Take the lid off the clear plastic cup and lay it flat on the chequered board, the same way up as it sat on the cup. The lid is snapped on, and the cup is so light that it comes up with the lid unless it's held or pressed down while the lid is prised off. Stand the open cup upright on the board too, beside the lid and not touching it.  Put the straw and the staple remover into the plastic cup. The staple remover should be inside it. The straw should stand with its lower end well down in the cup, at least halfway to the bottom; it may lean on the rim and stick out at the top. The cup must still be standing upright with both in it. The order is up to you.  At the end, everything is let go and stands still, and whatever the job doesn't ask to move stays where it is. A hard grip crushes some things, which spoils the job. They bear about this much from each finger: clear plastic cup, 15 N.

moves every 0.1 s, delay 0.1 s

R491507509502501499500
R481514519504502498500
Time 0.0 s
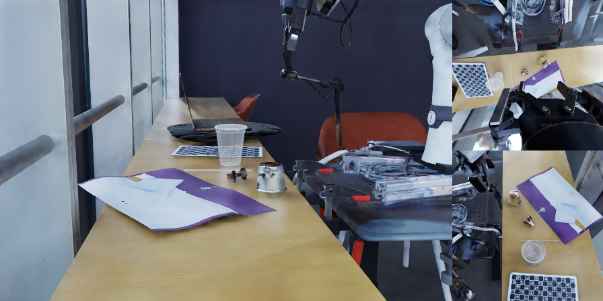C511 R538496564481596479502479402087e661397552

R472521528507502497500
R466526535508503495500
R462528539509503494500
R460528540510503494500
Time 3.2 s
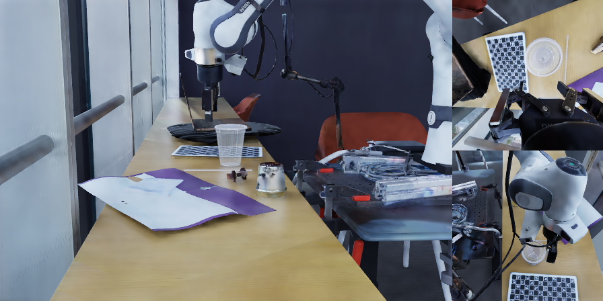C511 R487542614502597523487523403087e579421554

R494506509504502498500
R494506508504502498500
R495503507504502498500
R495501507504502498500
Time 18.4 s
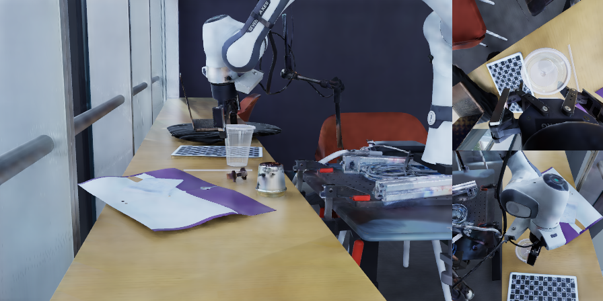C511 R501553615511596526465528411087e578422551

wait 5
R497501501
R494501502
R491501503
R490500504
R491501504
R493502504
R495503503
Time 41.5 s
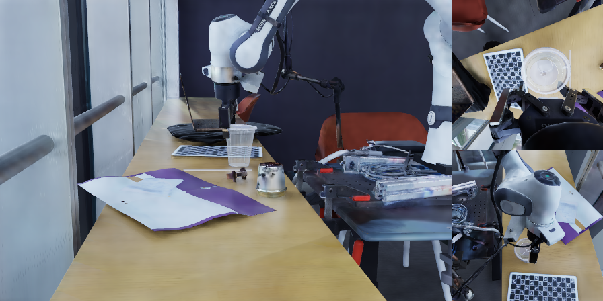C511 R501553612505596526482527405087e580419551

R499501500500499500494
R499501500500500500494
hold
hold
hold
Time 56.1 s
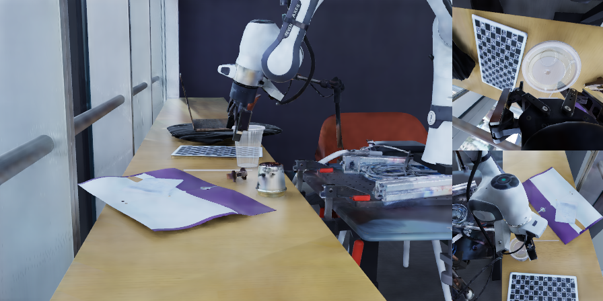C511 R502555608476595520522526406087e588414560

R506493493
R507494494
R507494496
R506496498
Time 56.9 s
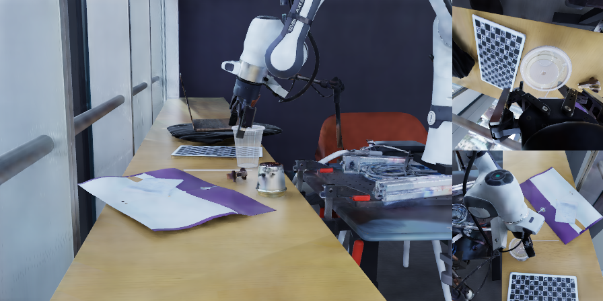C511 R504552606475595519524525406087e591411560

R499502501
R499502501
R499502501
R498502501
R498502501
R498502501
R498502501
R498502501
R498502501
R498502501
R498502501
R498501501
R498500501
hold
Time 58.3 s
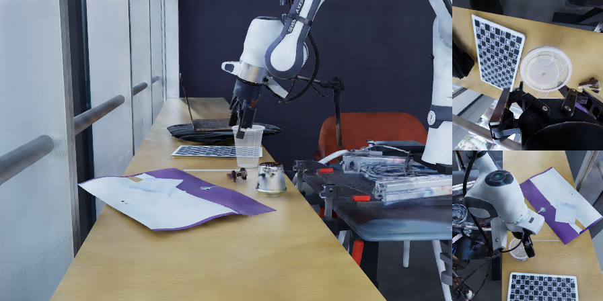C511 R504553606475595519524525406087e591412560

hold
hold
hold
hold
R501500499
R502501499
R502501499
R502501499
R502500499
R502500499
hold
hold
R502500499
R502500499
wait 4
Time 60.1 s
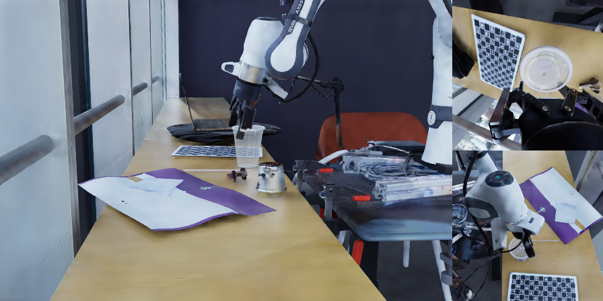C511 R504553606475595519524525406087e590412560

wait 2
R502499501
R503499501
R503499501
R504498501
R504498502
R505498502
R505497502
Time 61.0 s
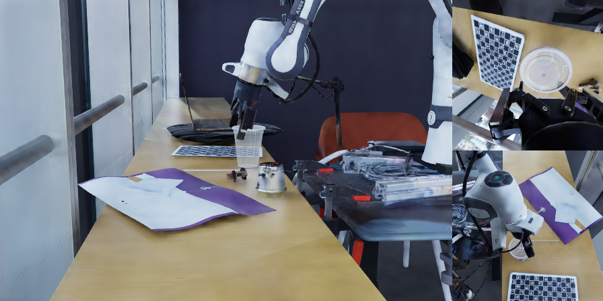C511 R505553606475595519524525406087e590412560

R504497502
R504497502
R503497502
R503497502
R503497502
R503497501
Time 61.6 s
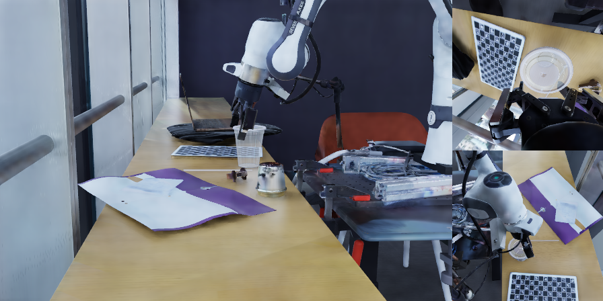C511 R505554606475595519524525406087e590412560

R502497500
R501498500
hold
hold
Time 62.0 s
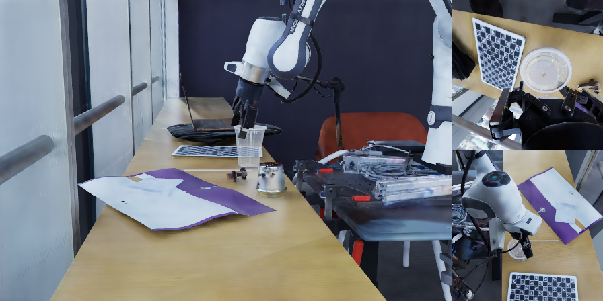C511 R506553606475595519523525406087e591411560

hold
hold
R500501500500500500494
R500501500500500500494
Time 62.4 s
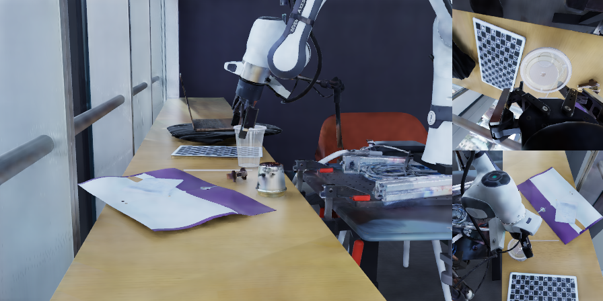C511 R506553606475595519524525406086e591411560

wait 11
R502504498
R504507495
R506511493
R508514490
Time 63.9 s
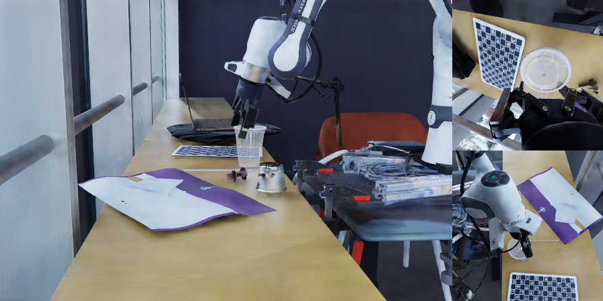C511 R506553606474595519523525406085e591411560

R511517488498500497490
R514519485497501496490
R516519484495501494490
R518519482494501493490
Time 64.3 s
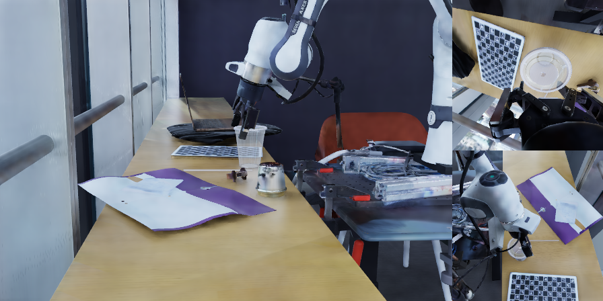C511 R506553605473594519524526406085e592411560

R520519480492501492490
R521519478491501491490
R521518478491501490490
R521517478491501490490
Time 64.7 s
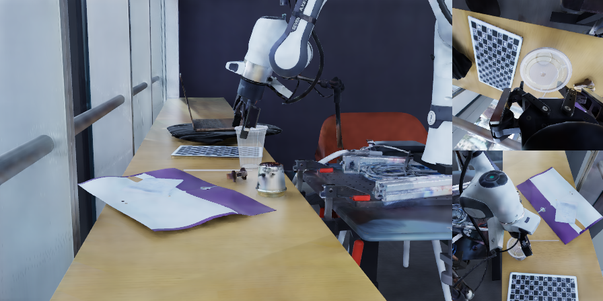C511 R507552604475595516525522406085e593410562

R520516479491501489490
R518514481490502490490
R515512484490502490490
R512510486490501491490
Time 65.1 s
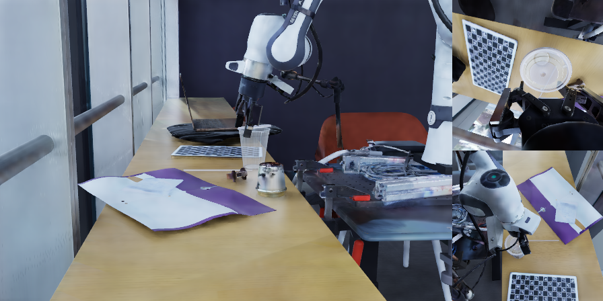C511 R510552601480597510526515405085e596409563

R509508489491501491490
R507507491491501491490
R503504494491501492490
R500501497491501492490
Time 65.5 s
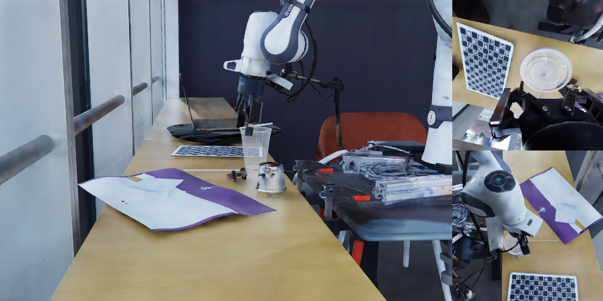C511 R511551600486599505526508404085e597408565

R496497501493501494490
R492493505495501496490
R487488507496501499490
R485483507497501500490
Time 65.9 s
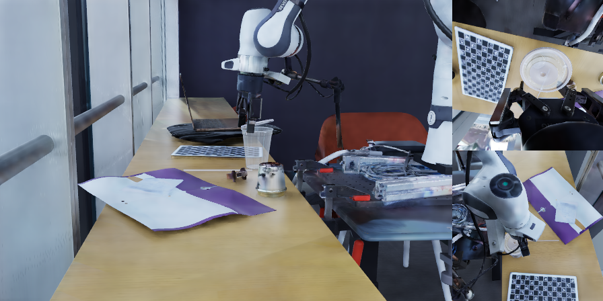C511 R512550602491600500526503403085e598408566

R486477505497500500490
R487472503
R490476500
R493482498
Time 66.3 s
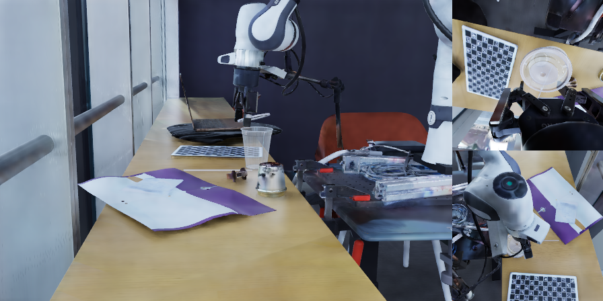C511 R509546604491600500526502403085e598408566

R495488496
R496493496
R496494496
R496494496
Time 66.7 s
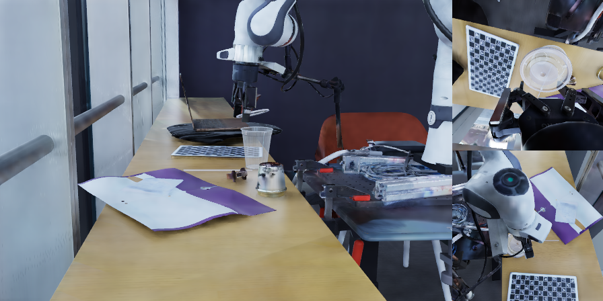C511 R509543605491600499526502404085e599407565

R496494497
R497495498
R498497499
hold
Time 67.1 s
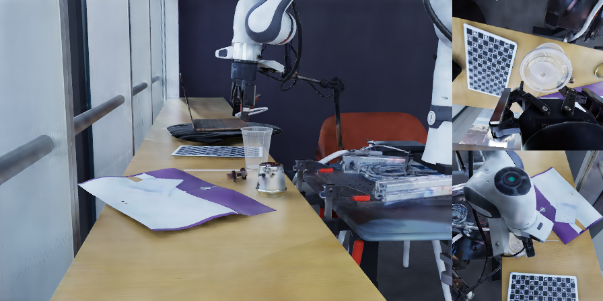C511 R508542604491600498526500403085e599407565

hold
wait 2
R498501515500503500490
R496501530500506501490
R493501543500508502490
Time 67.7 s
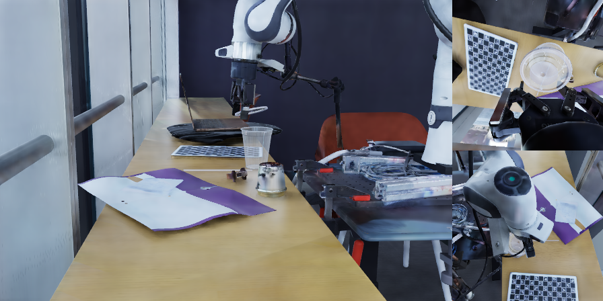C511 R508541605491600497525500403085e600407566

R491504551500509502490
R489507553500510501490
R487510553500510501490
R485511552500509501490
